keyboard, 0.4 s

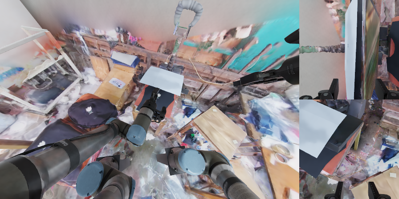R 390 221 245, -4 88 48, 99 -2 11, 39. L 76 429 345, 37 21 90, -8 98 -19, 58. Camera 747, 6 83 56, 100 -7 0

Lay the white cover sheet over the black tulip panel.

L> d25 f16 w61
